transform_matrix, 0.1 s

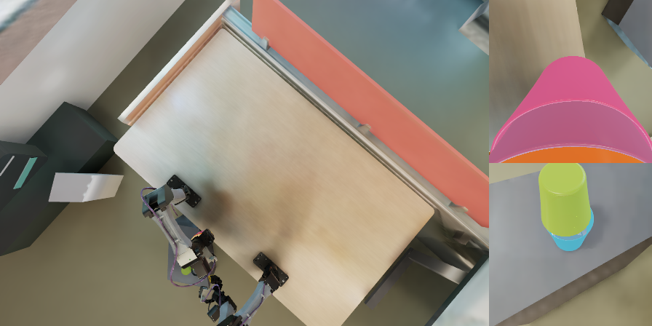R -349 -140 -146, -25 67 -70, 93 37 2, 83. L -83 72 156, 0 -1 -100, -99 16 -1, 73. Camera 280 123 1300, 4 3 -100, 66 -75 0
right matrix: -0.274 0.928 -0.251 -0.349 0.641 0.371 0.672 -0.140 0.717 0.024 -0.696 -0.146; gripper: 0.083
left matrix: -0.165 -0.986 0.005 -0.083 -0.986 0.165 -0.015 0.072 0.014 -0.007 -1.000 0.156; gripper: 0.073

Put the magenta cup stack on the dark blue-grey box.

right matrix: -0.274 0.929 -0.250 -0.349 0.641 0.371 0.672 -0.140 0.717 0.024 -0.696 -0.146; gripper: 0.084
left matrix: -0.210 -0.978 0.012 -0.119 -0.978 0.210 0.001 0.093 -0.003 -0.011 -1.000 0.137; gripper: 0.068
